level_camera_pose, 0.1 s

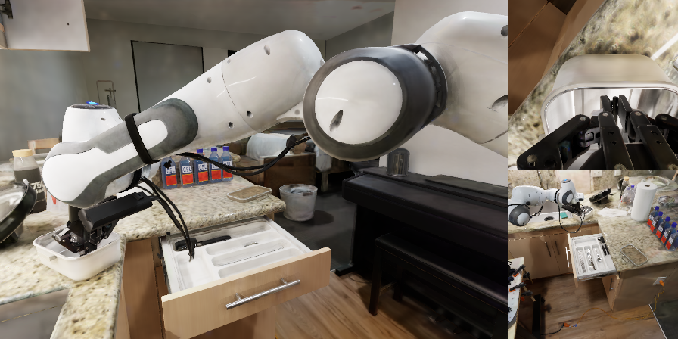R -387 310 510, -27 95 14, -46 0 -89, 10. Camera 344, 0 22 97, 100 2 0
R403578377473595514454500411010

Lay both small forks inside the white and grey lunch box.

R404579378472595514454500411000
